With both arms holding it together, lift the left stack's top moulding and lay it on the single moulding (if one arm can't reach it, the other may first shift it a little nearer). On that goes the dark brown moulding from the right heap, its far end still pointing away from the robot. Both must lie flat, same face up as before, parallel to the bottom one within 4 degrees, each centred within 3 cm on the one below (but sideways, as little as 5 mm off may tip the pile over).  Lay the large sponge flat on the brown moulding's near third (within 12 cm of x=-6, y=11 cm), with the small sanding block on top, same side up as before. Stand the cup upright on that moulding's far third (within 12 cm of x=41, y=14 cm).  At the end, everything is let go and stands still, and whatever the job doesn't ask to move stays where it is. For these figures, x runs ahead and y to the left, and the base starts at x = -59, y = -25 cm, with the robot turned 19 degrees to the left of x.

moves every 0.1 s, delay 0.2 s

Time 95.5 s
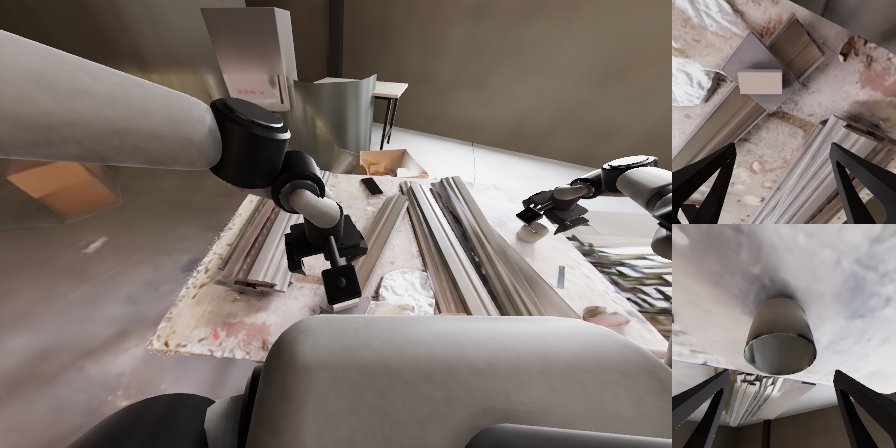C546 R670612360533594511472499596088e609537286 L496581299500600500404500472081e433490250

R500515498
R499514498
R500509499500500500495
R501504499500500500495
R501501500500500500490
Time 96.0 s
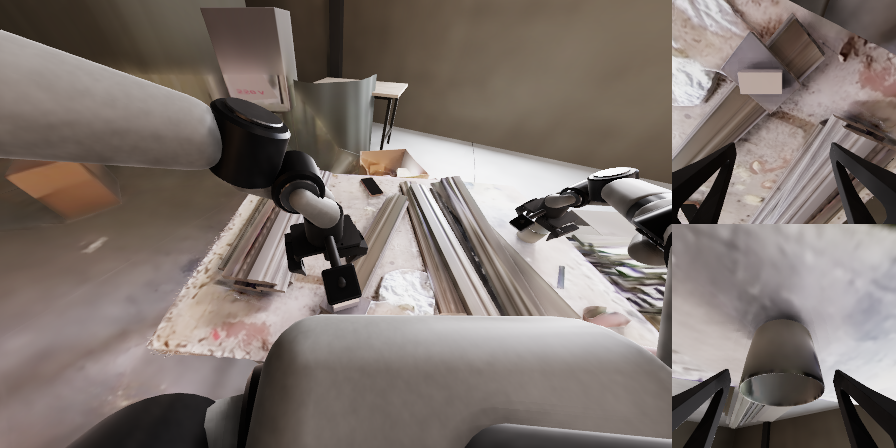C546 R670619360533594509472500596088e609541287 L496581299500600500404500472081e433490250

R500501500500500500490
R499502499500500500490
R500501499500500500490
R501499500501500501490
R501499500500500500490
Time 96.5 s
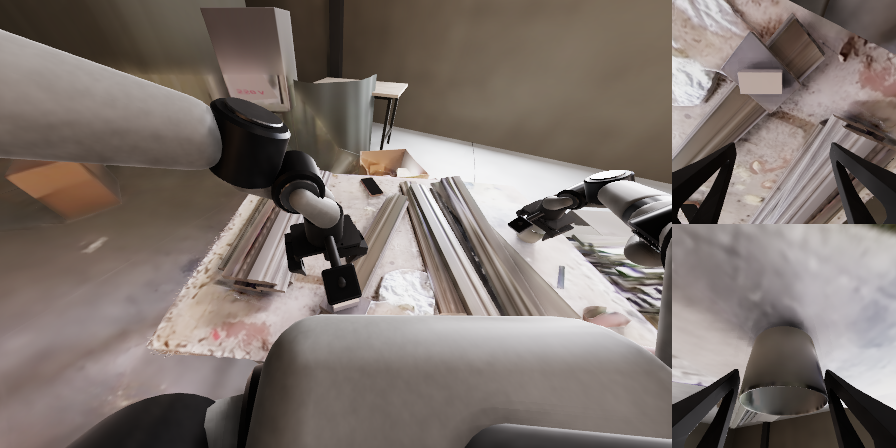C546 R669620359533594509472501596070e609542287 L496581299500600500404500472081e433490250

R501501499499500499490
R501500499500500500490
R501500498500500500495
R500500499500500500495
R500500500500501500495
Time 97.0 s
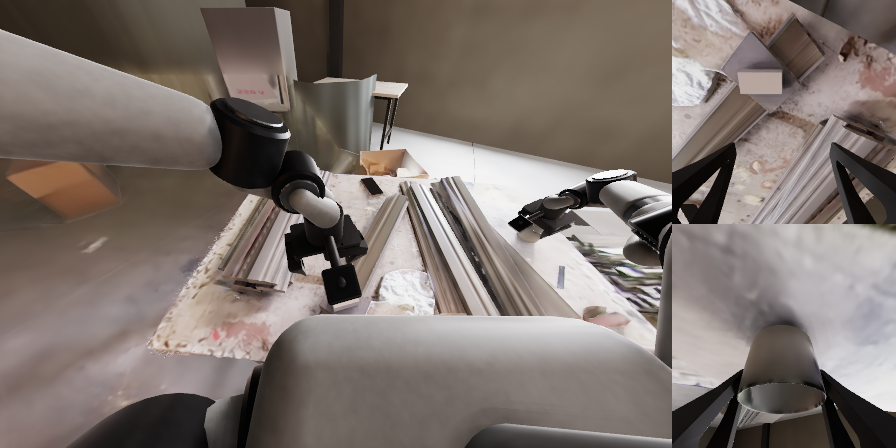C546 R669619360532594510472499596061e609542287 L496581299500600500404500472081e433490250

R501499501501501500505
R499500500
hold
R500494500
R500488501
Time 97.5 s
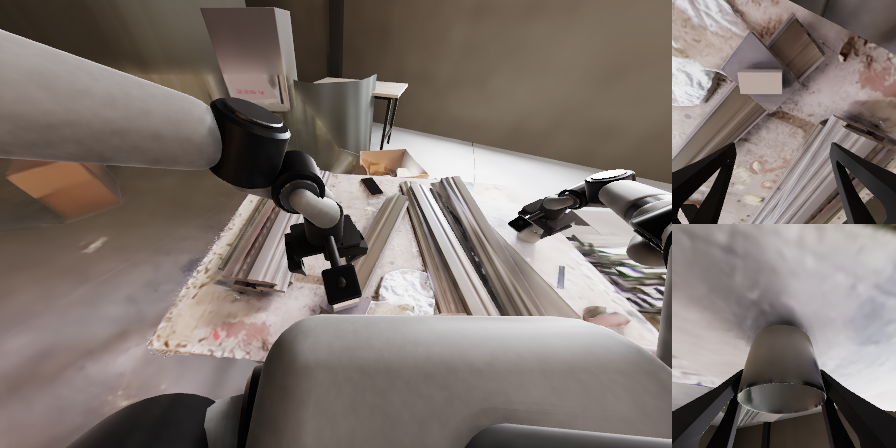C546 R670619360533594510472500596061e609541287 L496581299500600500404500472081e433490250

R501484499
R502480501
R503486500
R501487500
R499487499
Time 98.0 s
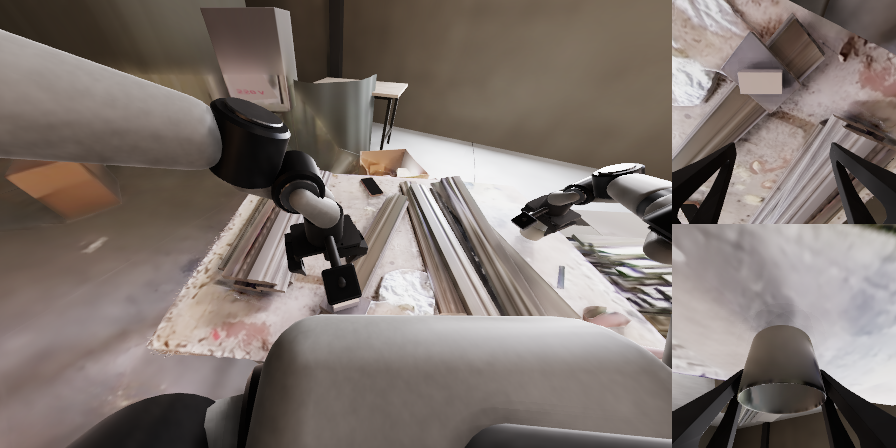C546 R670615360532594510472499596061e609537287 L496581299500600500404500472081e433490250

R501482500
R502480500
R500482501
R498483501
R497483502
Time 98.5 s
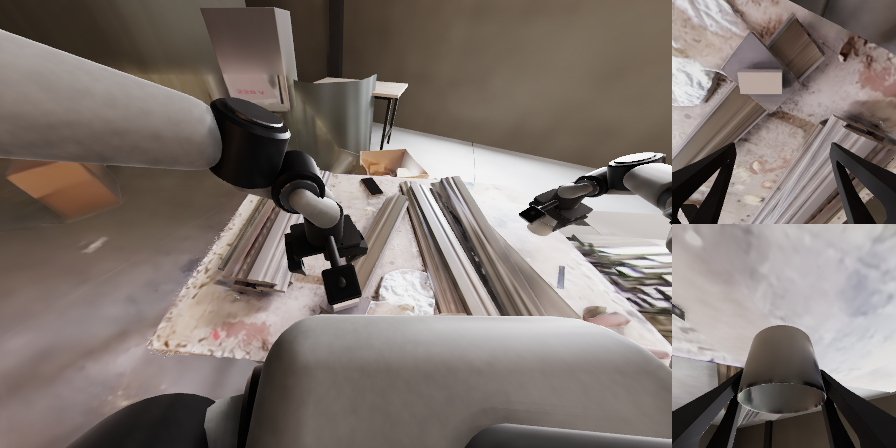C546 R671608359532594510474499596061e610533286 L496581299500600500404500472081e433490250

R499486502
R499486501
R499486500
R499482501
R498485501
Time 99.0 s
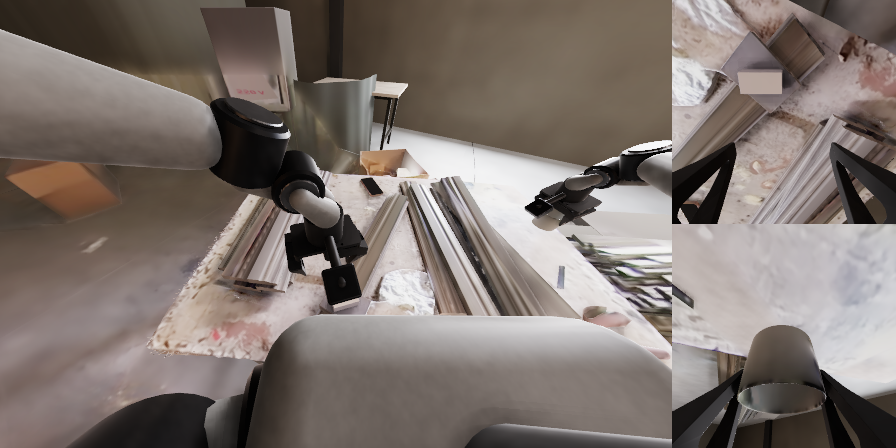C546 R670602359532594510474499596061e610530285 L496581299500600500404500472081e433490250

R497492501
R498497501
hold
hold
R499501498
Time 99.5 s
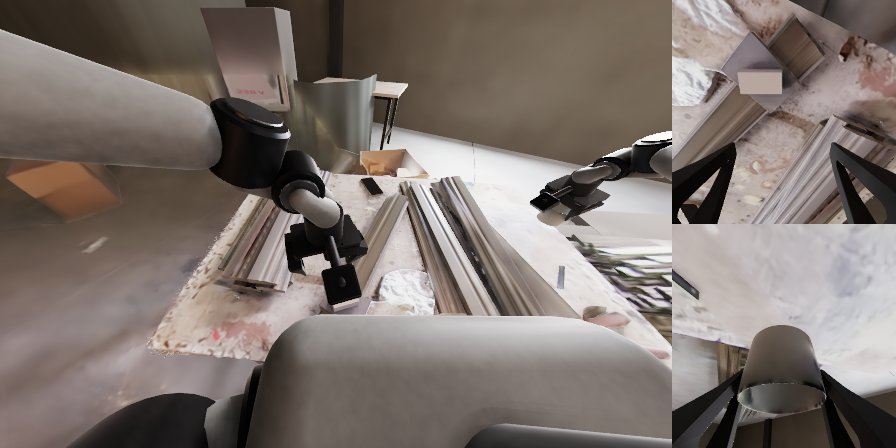C546 R670597360532594510473498596061e610528284 L496581299500600500404500472081e433490250

hold
hold
R499498501
hold
hold
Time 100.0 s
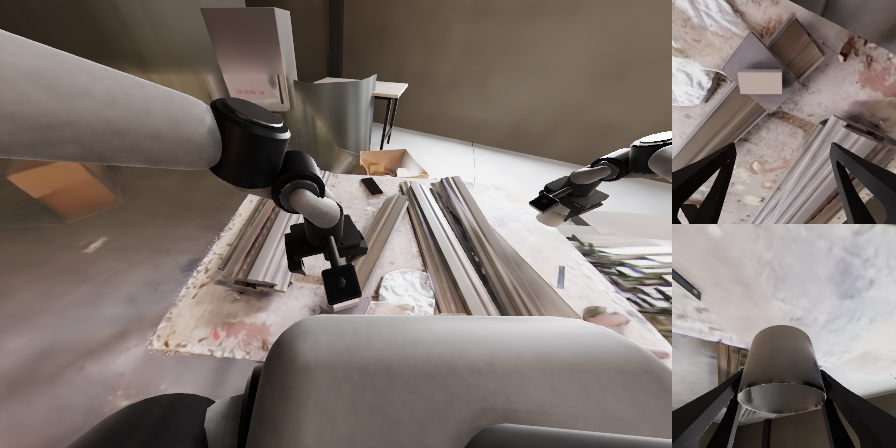C546 R670598359532594509473500596061e610528284 L496581299500600500404500472081e433490250

hold
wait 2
R496499506e498501503
R483498519501498500500e496501506
R464498537503496500500e492500509
R441497553505494500500e487499513
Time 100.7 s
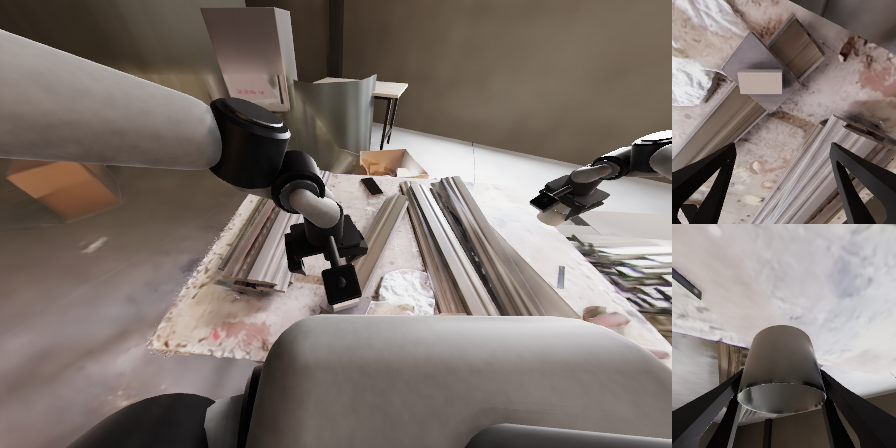C546 R669596361533594510474499596061e609527285 L496581299500600500404500472081e433490250

R418495562506493501500e483496515
R401491562506492501500e480494517
R389490555505492502500e477493517
R381492543504492503500e475492518
R378496527502493502500e474491517
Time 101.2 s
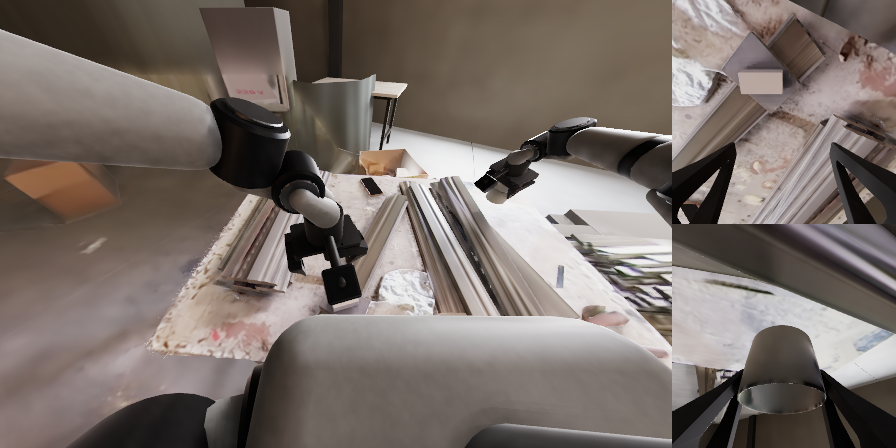C546 R635595385532593520466492594061e602526290 L496581299500600500404500472081e433490250

R381499510499493502500e473490515
R389502495497494501500e473490514
R405504483496496499500e474490511
R421507476495496498500e476490509
R440507474495497498500e480491506
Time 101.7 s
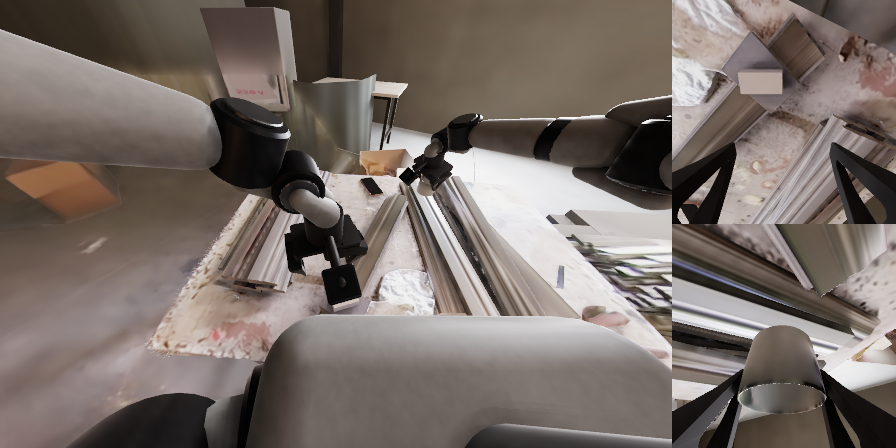C546 R578595391528594521457492590061e590521297 L496581299500600500404500472081e433490250

R459505478497498498500e485493504
R478503487e491496502
R491501496e496499501
R498499501
hold
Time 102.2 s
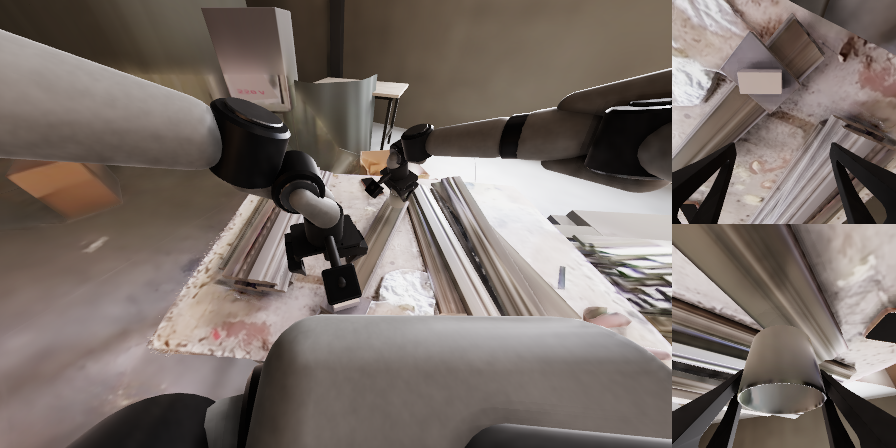C546 R555598380530594516454499589061e583517298 L496579299500600500404500473081e432489250

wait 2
R499506501499500500500
R500512502
R500511501
R500513501
R501513502
R501512504
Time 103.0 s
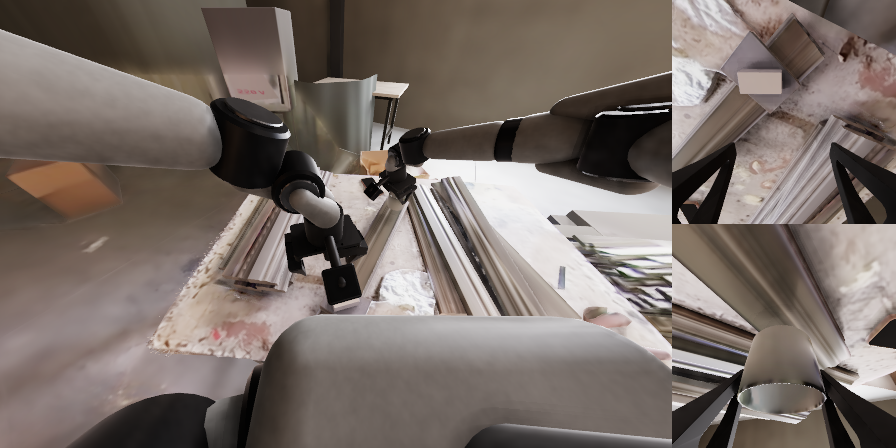C546 R554600379530594514455501589061e582518299 L496579299500600500404500473081e432489250

R501510503
R501506503
R501502503
R502501504501500499529
R502501504501500499529
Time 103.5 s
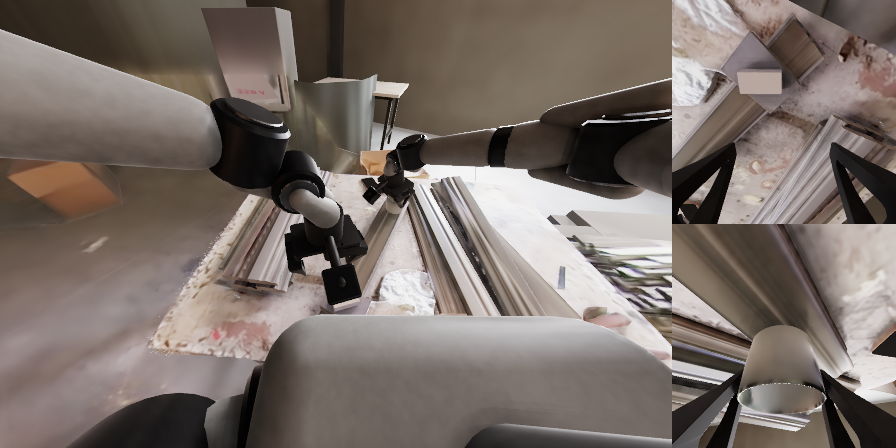C546 R554604379529595514455501589061e581520300 L496579299500600500404500473081e432489250

R502501503501500499519
R501501502
R501501501
R501501501
hold
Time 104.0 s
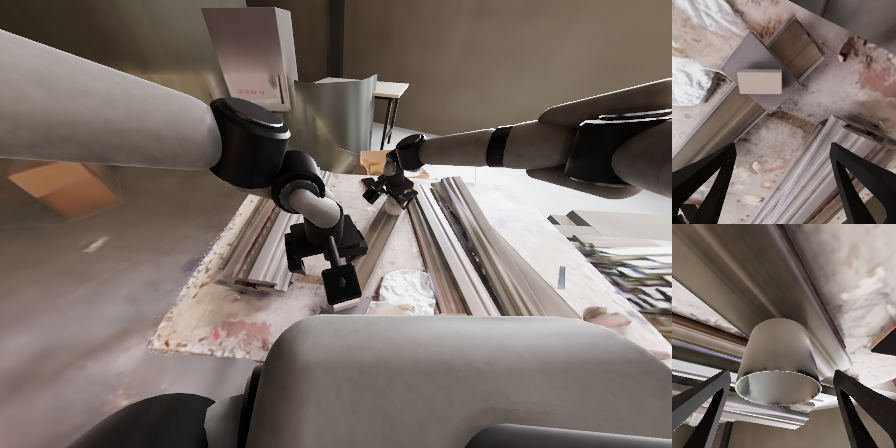C546 R554604380530594515455500589088e581520300 L496579299500600500404500473081e432489250

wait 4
R500494500
R500488500
R500485499
R501484499
R498485496
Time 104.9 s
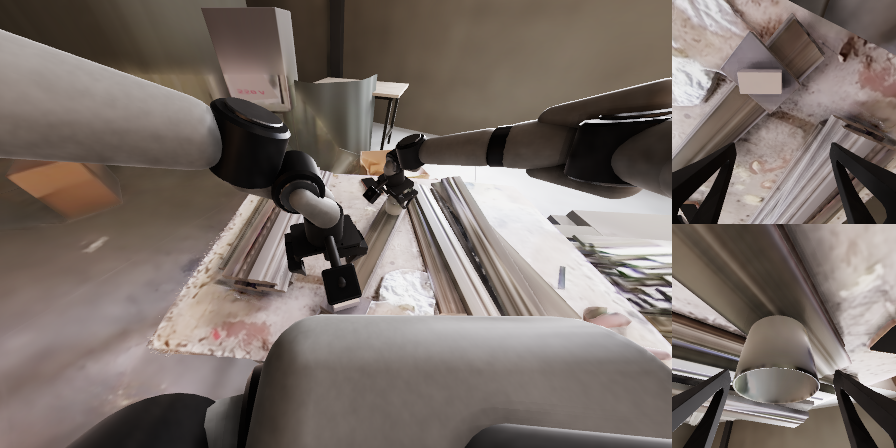C546 R555603381531594516455500589088e581520300 L496579299500600500404500473081e432489250

R495485495
R494483496
R495483496
R495483495
R495484495
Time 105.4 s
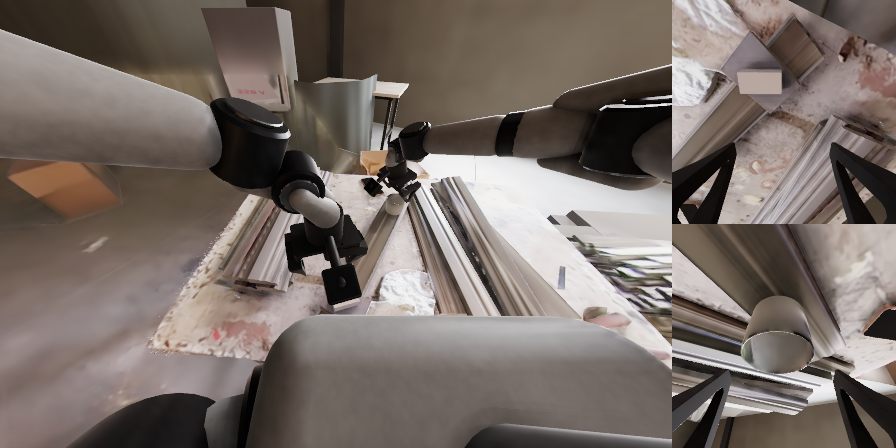C546 R555595381532593516455500589088e581516299 L496579299500600500404500473081e432489250

R496488496
R495488495
R493487493
R491484494
R493489495
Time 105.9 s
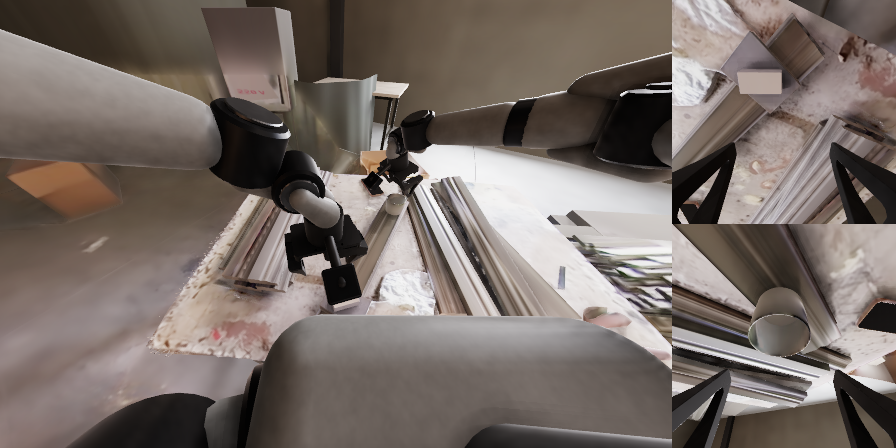C546 R554590380532594516455500589088e581513298 L496579299500600500404500473081e432489250

R496495496
R498499496
R498499496
R498499496
R498499496
R499500497
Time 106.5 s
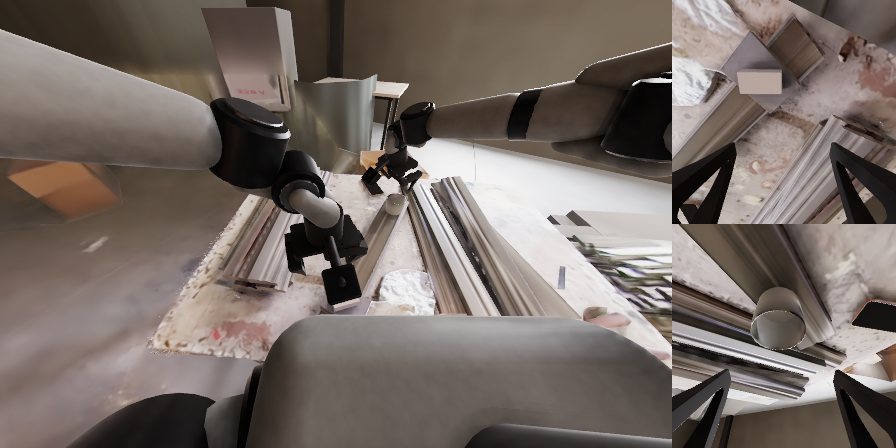C546 R552587379531594516455500589088e581511297 L496579299500600500404500473081e432489250

hold
hold
hold
hold
hold
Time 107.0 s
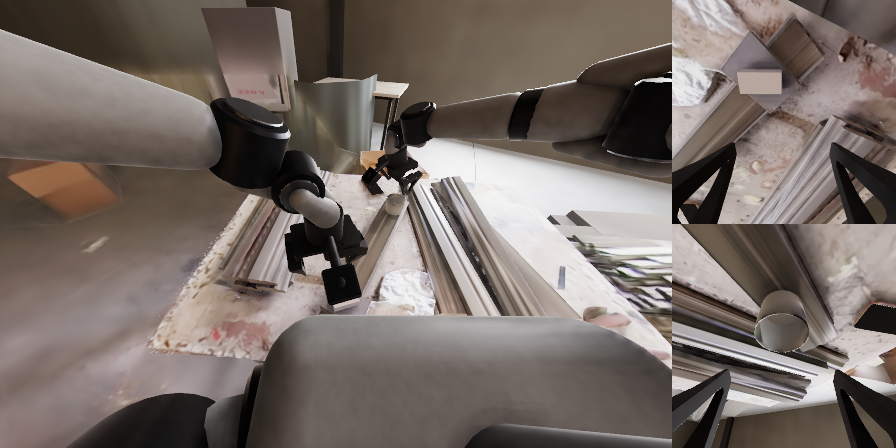C546 R552587378531594515455501589088e581511297 L496579299500600500404500473081e432489250

hold
hold
hold
hold
hold
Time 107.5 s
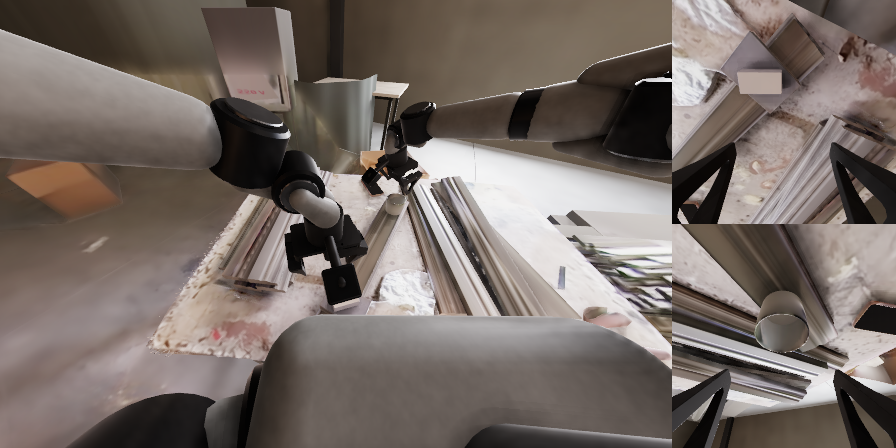C546 R552587378531594515455501589088e581511297 L496579299500600500404500473081e432489250

hold
hold
hold
hold
hold
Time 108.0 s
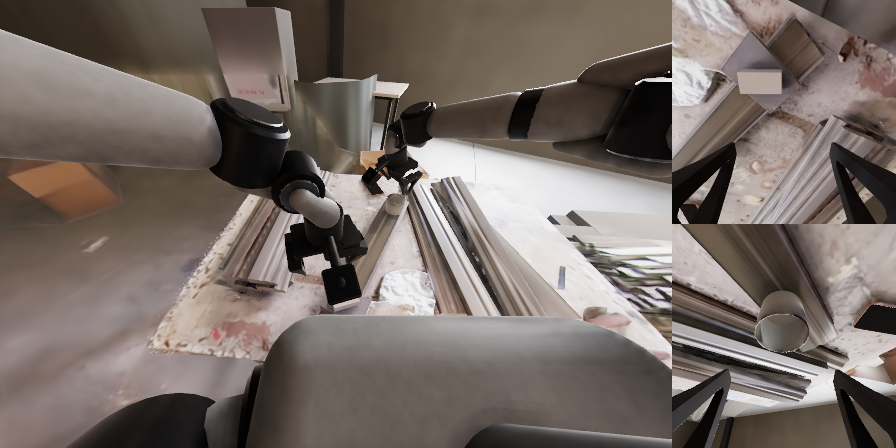C546 R552587378531594515455501589088e581511297 L496579299500600500404500473081e432489250

done
